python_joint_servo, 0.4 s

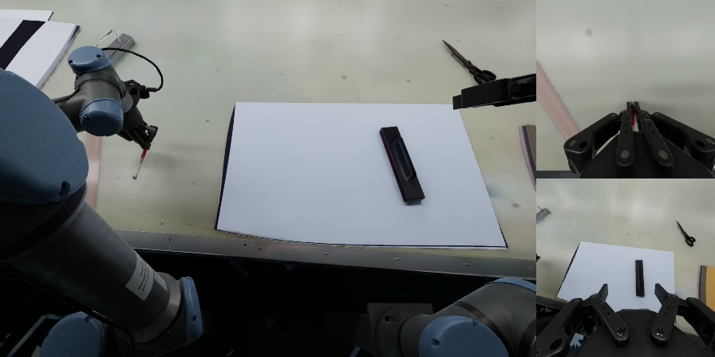R joints -66 -52 -116 -71 83 13, 380 -344 411, 51 9 -85, 15 -99 -1, 88. L joints -69 -109 -113 -50 91 24, 526 394 39, -5 1 -100, -7 -100 0, 9. Camera 74 2 748, 43 0 -90, 1 -100 0
right.servo_j([-1.155, -0.912, -2.025, -1.243, 1.440, 0.226])
right.gripper.move(0.088)
left.servo_j([-1.213, -1.900, -1.979, -0.874, 1.594, 0.418])
left.gripper.move(0.009)

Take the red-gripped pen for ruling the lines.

right.servo_j([-1.105, -0.915, -2.055, -1.201, 1.453, 0.198])
left.servo_j([-1.229, -1.888, -1.970, -0.909, 1.600, 0.327])
left.gripper.move(0.000)
